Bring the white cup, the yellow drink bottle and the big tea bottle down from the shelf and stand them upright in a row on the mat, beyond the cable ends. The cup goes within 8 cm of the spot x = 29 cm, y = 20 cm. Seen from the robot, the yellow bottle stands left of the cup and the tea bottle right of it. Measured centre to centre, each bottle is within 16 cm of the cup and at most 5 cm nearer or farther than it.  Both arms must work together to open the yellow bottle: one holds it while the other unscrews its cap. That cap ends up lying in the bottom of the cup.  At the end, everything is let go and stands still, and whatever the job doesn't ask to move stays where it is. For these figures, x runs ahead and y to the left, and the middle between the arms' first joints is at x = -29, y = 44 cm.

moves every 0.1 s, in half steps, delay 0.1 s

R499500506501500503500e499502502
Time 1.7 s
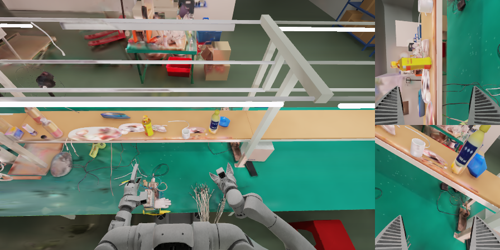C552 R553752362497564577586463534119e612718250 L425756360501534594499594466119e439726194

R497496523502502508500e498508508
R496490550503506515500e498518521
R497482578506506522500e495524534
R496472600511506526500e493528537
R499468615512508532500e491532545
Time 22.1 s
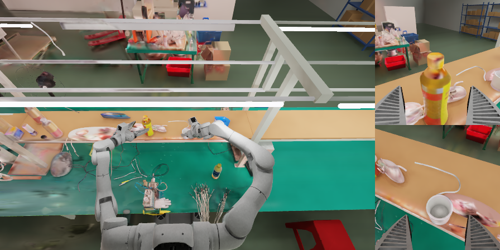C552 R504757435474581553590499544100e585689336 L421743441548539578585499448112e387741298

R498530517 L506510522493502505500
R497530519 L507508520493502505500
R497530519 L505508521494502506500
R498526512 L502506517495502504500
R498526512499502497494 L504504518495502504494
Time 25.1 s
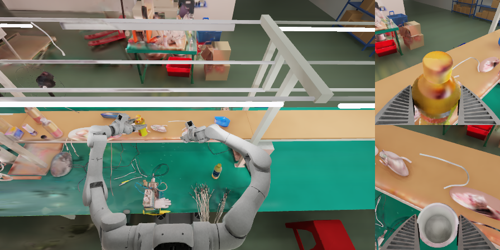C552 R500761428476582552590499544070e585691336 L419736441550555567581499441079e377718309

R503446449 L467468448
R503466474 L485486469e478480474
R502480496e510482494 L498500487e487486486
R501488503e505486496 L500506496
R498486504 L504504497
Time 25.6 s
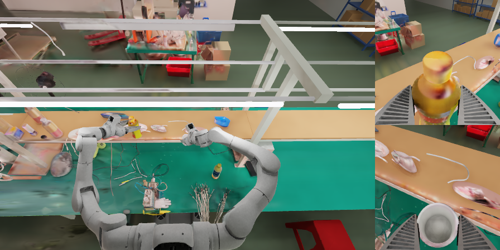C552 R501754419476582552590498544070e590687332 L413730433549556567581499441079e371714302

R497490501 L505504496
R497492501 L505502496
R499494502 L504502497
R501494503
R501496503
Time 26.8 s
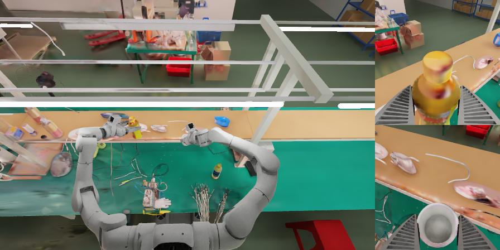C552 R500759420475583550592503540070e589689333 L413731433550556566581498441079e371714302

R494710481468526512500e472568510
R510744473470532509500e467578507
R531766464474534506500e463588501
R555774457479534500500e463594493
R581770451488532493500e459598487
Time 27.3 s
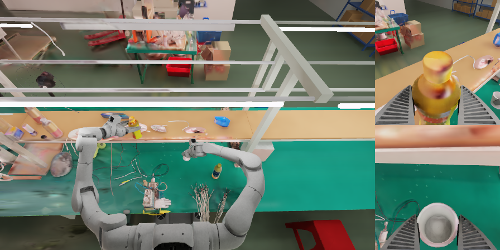C552 R505816416480591536598517512070e583706333 L413731433550556566581498441079e371714302

R598752446497526489500e460596478
R605722448506518485500e461592472
R601684457516508484500e462588466
R586644467519500485500e464580462
R563604475521492486500e468570462
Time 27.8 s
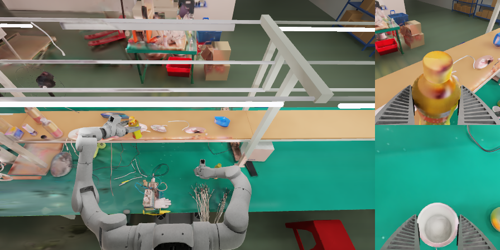C552 R533871407497590543600506494070e574728328 L413731433550556566581498441079e371714302

R538570484522488489500e472558464
R515546490519486494500e477548467
R499530493515486497500e482536474
R496518491508490498500e488522484
R491510491e495510493
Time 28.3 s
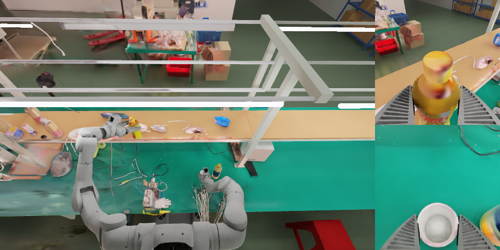C552 R542884406499581558600499504070e568739320 L413731433550556566581498441079e371714302

R495506493
R496506491
R495506493
R495506493
R496504495
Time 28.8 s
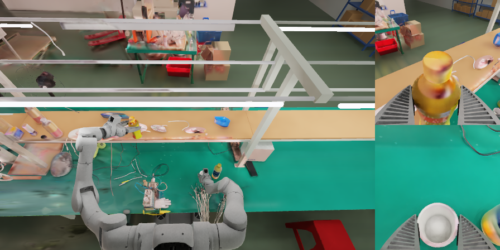C552 R542884406498581558600499505070e568740320 L413731433550556566581498441079e371714302

R497502496
hold
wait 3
L578548483496514500500e514522508
L750640419485548499500e546570520
L713614426487540495500e539560516
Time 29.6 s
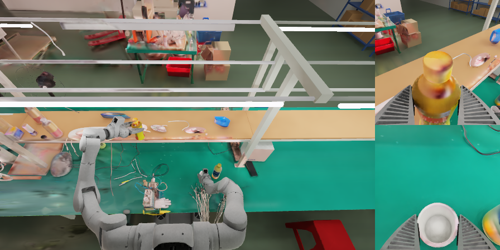C552 R541884405498581558600499505070e568741320 L427739429554559560576497435079e373717303

L748602382488548489500e553572511
L739588370491548491500e554572509
L653548406491532491500e535544503
L528504486501506498500
L500498504
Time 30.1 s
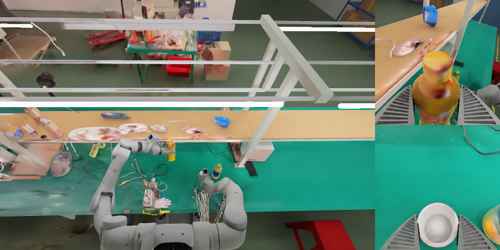C552 R541885405498581558600499505070e568741320 L476760405574559532549485414079e383731306

hold
L500498504
L498498504
hold
L502506505e503504499
L512528516501498498500e509510500
L528558524e517518502
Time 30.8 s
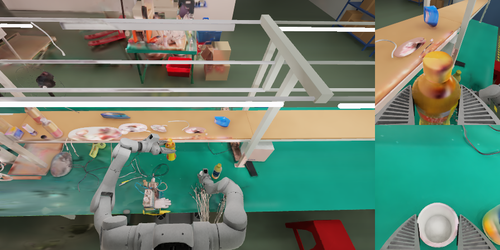C552 R541885405498581558600499505070e568741320 L476761407574559534550487414079e384732306

L540590531499496497500e527524505
L552612537499494497500e534530505
L565634535499492497500e542534507
L574648531500490496500e548538503
L577660521502486496500e554540502
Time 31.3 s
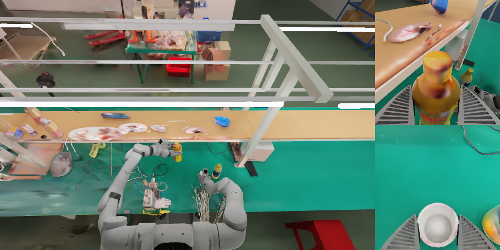C552 R541885405498581558600499505070e568741320 L489788417572558538554488417079e392738307

L578668511502484496500e558542497
L575668495501482498500e562540495
L566664483503478499500e564538491
L555652470503476499500e561536488
L537638461504476502500e560532485
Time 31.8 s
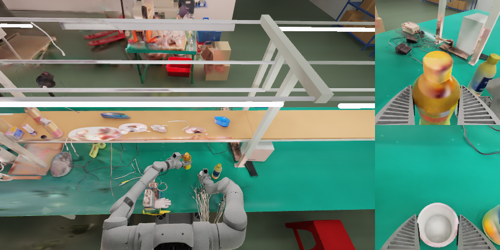C552 R541885405498581558600499505070e568741320 L506831417564557552567491427078e407748307

L524620456504478505500e557528483
L511602454504478505500e552524483
L503582456505480503500e547520485
L496562461505484503500e539516487
L493542471503488504500e527510487
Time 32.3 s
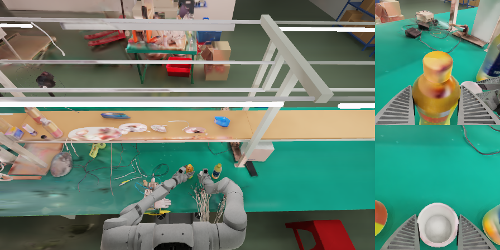C552 R541885405498581558600499505070e568741320 L510858406550557565580498440078e420754304

L495524484501492503500e515506492
L499510490e509504496
L500504496
hold
hold
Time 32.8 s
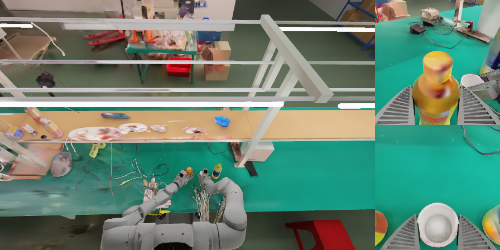C552 R541885405498581558600499505070e568741320 L509862404546557568583500444078e424755302

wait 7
R500504500
R500508500
R499510497
R497508496
R496504498500502500520
R500500500500500500520
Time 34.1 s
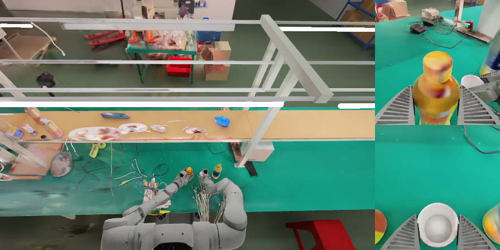C552 R541886405498581558600498506073e567742319 L509862403546557568583500444078e424756302

R500500500500500500512
hold
R503496506
R502498505
R502498505
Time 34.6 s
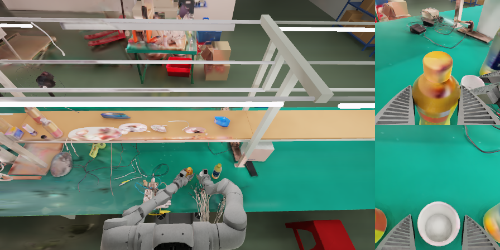C552 R541886405498581558600498506088e567742319 L509862403546557568583500444078e424756302

R501498503
hold
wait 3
R501474503
R501450503
R501424510496492498494
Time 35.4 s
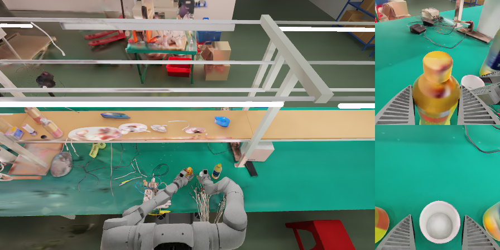C552 R541883404498582558600498506088e569738321 L509862403546557568583500444078e424756302

R496412512490486497494
R492416514485478494489
R489426512481470494492
R487430511479468493490
R489430512479468493493
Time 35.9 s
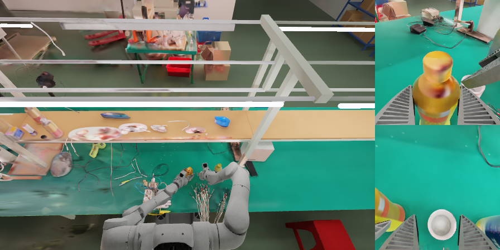C552 R538866403492589545597497525072e576716334 L509862403546557568583500444078e424756302

R485432508479468493490
R487434507480468491493e488442523
R476434507481468490494e475454521
R468436505479470489500
R440436502480468487500
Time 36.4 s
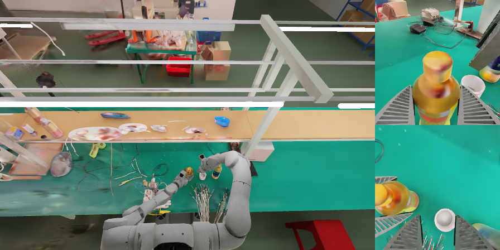C552 R533851403488597523586498551058e571700341 L509862403546557568583500444078e424756302

R419434502484466484500
R410436499484466484500
R411438497484466482500
R428450498487472486500
R443464496490480490500
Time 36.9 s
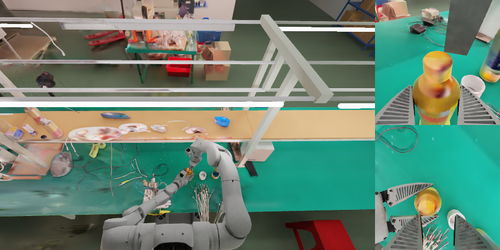C552 R514836402497600504568499574058e550695346 L509862403546557568583500444078e424756302

R473486495495490493500
R492500493
R505504496
R506504497
R506504497
R506504497
R504504497
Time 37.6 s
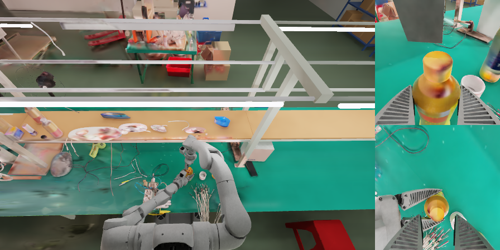C552 R508832402500600501563499578058e541696346 L509862403546557568583500444078e424756302

hold
hold
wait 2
R503512499500500500494
R501524498500500500494
R498530495
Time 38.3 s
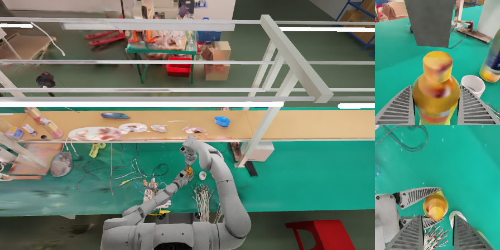C552 R509834402501600501563498578053e541698346 L509862403546557568583500444078e424756302

R497530494
R495520497
R494522499e500534491
R494526499e499542488
R500524491
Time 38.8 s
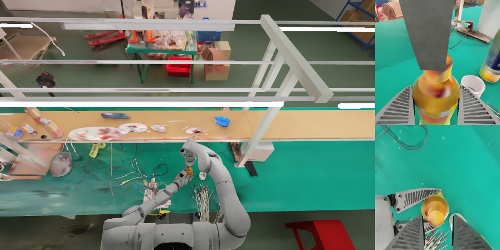C552 R509840402501600502562498579052e540705344 L509862403546557568583500444078e424756302

R501520494497502501494
R496516498499500502494
R496512495499500502488
R496504498499500502488
R496500503499500502488
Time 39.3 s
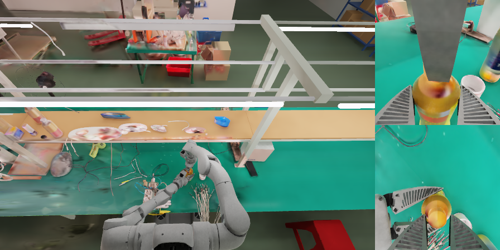C552 R510844400501600501563499578037e539710343 L509862403546557568583500444078e424756302

R495500502500498500488
R496500503502500501488
R499500502502500501488
R500498504500500500494
R498496504500500500494
